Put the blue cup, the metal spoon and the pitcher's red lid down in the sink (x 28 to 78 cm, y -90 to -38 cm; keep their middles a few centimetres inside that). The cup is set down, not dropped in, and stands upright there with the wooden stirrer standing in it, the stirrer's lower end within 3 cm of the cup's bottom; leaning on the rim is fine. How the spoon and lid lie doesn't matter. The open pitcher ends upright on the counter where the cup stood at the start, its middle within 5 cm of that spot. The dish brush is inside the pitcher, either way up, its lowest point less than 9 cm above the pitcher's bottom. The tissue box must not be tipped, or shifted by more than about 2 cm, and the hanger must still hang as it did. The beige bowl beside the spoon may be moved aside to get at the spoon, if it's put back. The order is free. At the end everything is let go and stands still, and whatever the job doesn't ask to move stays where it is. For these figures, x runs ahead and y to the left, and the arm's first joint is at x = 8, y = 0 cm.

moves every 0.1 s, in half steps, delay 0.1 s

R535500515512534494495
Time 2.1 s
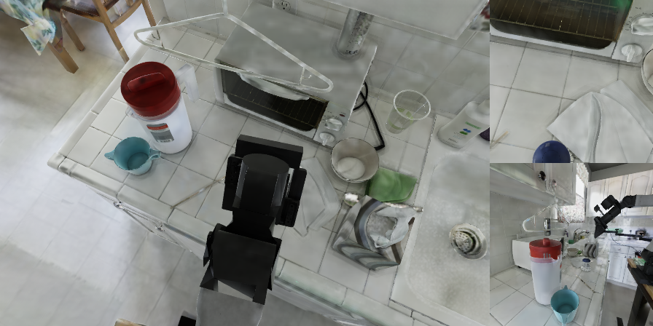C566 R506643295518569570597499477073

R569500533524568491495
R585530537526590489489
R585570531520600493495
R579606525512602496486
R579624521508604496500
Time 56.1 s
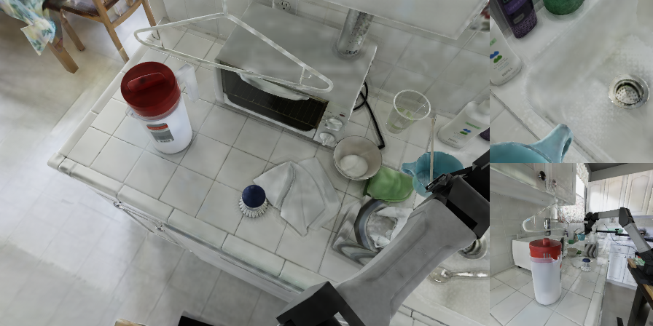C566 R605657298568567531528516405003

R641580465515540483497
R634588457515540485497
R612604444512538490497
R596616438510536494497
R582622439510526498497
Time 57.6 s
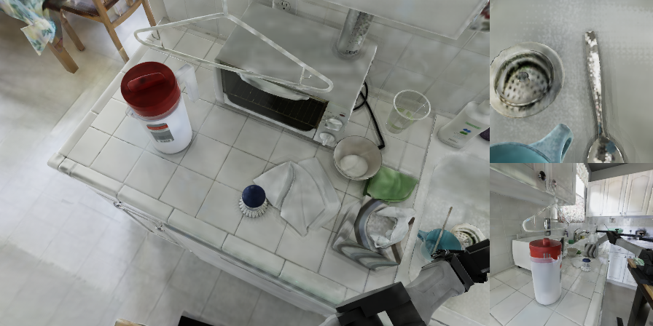C566 R637732273566574511497518402003

R520540509508492492497
R518532507506494492497
R518526505506494492497
R518512505506494492497
R518504505506494492497
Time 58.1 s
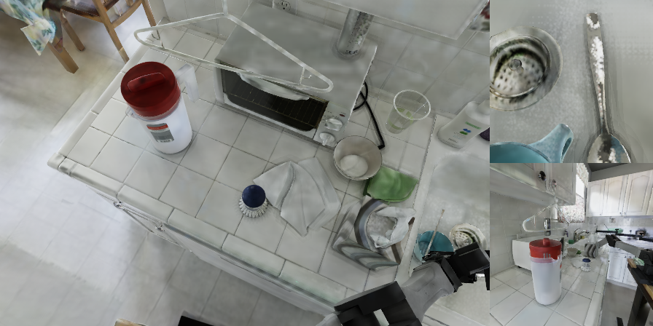C566 R637739273567574513498519402003

R512506500504494494497
R512506500504494494497
R512506500504494494518
R510506500504496496518
R506506496502498498517
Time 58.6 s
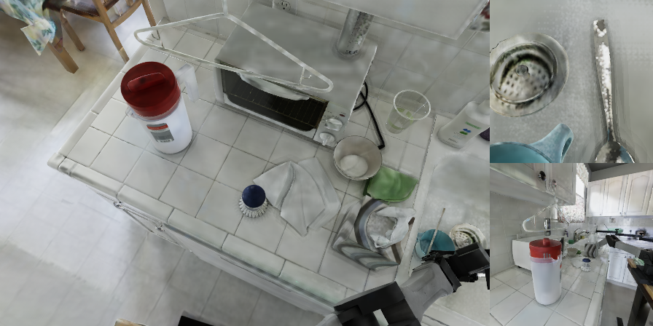C566 R638739274568572515500520402014

R500506496
R496506496
R494506498
R494506500
R494506498
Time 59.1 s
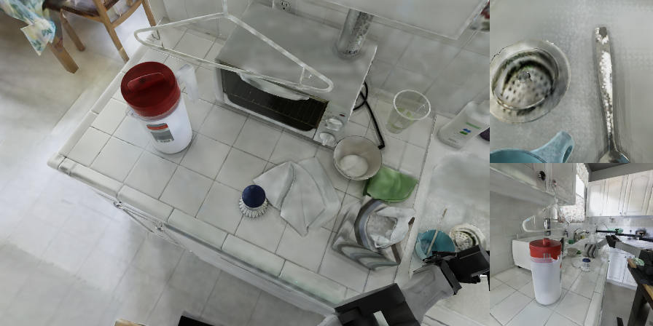C566 R640738274569571516501521402022

R494506498
R494506498
R494506498
R494506498
R494506498
R494506498
R494506498
R494506498
R494506498
R494506498
R494506498
R494504498
R496504498
R496504500
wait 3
R512464504502500494500
R526426511506500488500
R537386515507500482500
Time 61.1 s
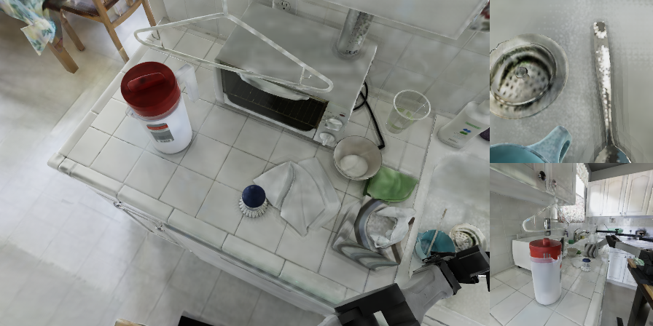C566 R639740273568572516501521402022

R553342520509500474500
R569258519506496458500
R585180517500494444500
R533198517486482451500
R475248513473476465500
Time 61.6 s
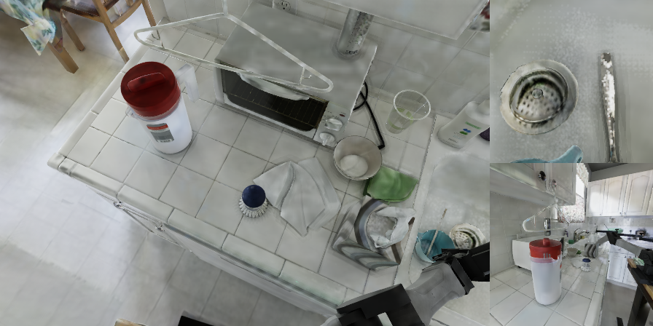C566 R642722274572567517505519402022

R423310521469468479500
R404354544472462487500
R416354561481460485500
R430330561491460482500
R440292558499464478500
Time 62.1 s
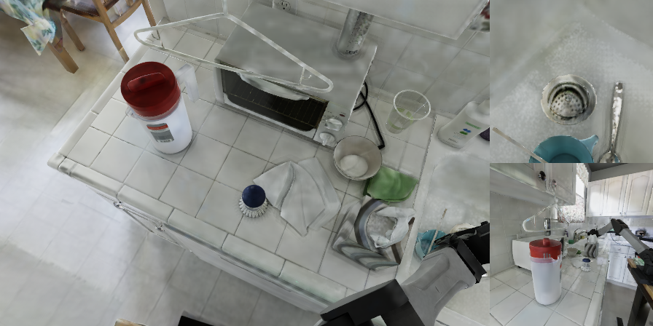C566 R626693281571566523529502404022

R442266554507466474500
R426264553509470474500
R406276554511472476500
R380310555509476484514
R360340551506480490514
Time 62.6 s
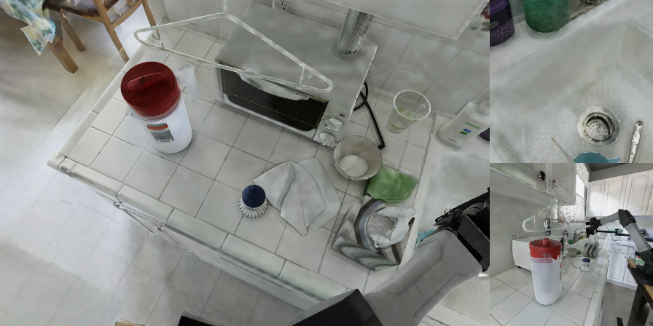C566 R615661290574557536544500410025

R344378544502482496519
R335402534502486500508
R329420524500490504515
R329426516500494506506
R330434510500496506505
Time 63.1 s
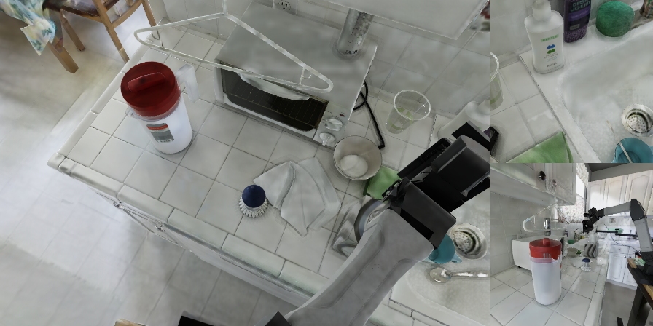C566 R584644302566558547558500419053

R330442504500496508500
R330452496500498506500
R334458490500500506500
R338462494502502502500
R344462500508504498500
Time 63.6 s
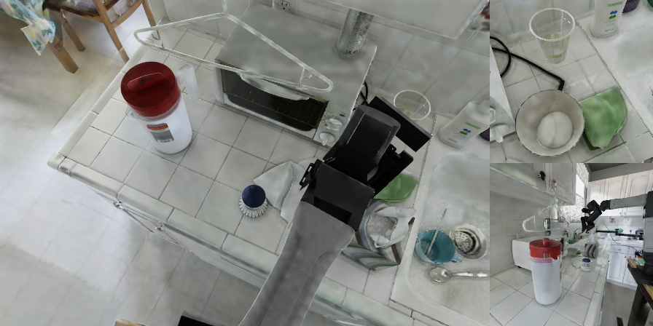C566 R548639307557564551567500425056

R352458508514506491500
R359456513521508487500
R367444521529510481500
R371436525535512477500
R371426531543512476500
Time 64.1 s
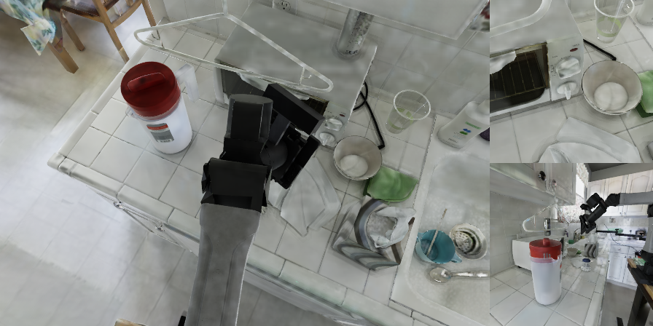C566 R514639313556561556573496431056

R371418537549512476500
R370416545553510478500
R372422553553510480500
R367434567549510480500
R361436577547508482500
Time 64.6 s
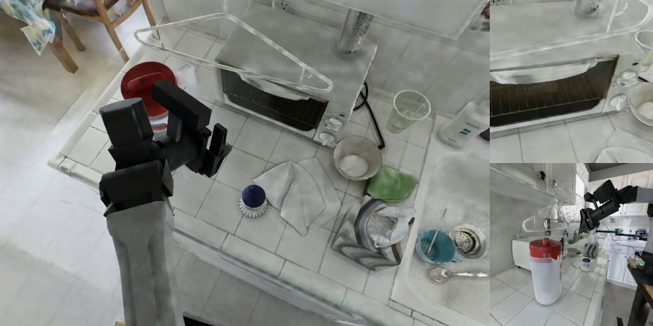C566 R482634320560542568577493436056

R355432585549506486500
R355428587548506488500
R359436585544506492500
R363444583540504494500
R392454564534504497500
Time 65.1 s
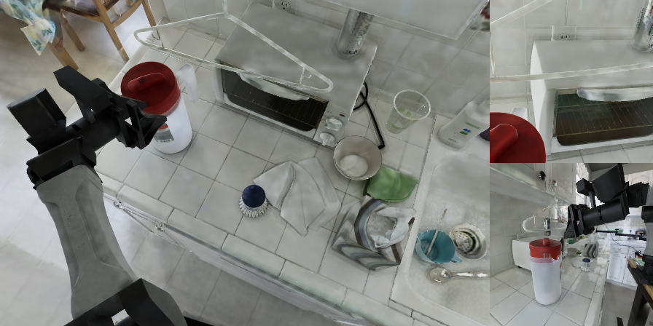C566 R449634338561522576579492439056

R416458549528504501500
R459454526524506505500
R485444513522506507500
R500444502520506509500
R500448502518506509500
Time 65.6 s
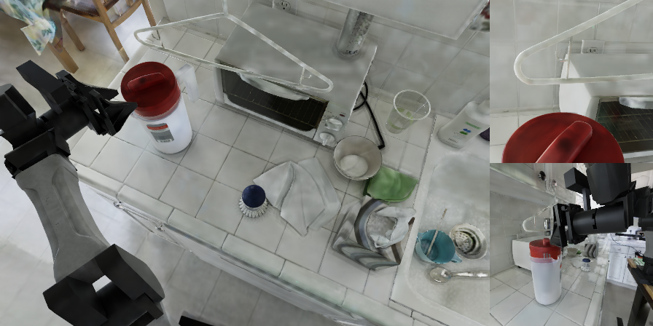C566 R435636345561514578580493440056

R500450500518504509500
R500450500516504509500
R500456500516504509500
R500462498512502508500
R500474498508500506500
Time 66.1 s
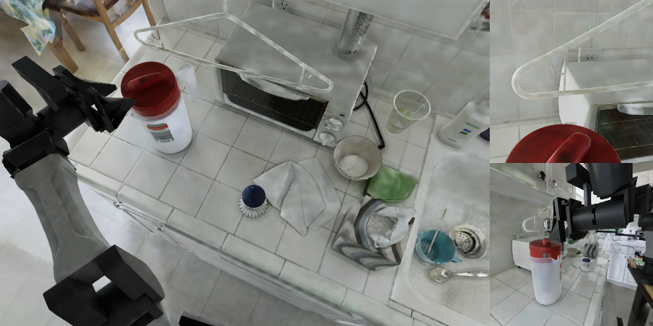C566 R435633346562512578578497438056

R500482496
R500484496
R500486496
R500486496
R500486496
R500488496
R500492498
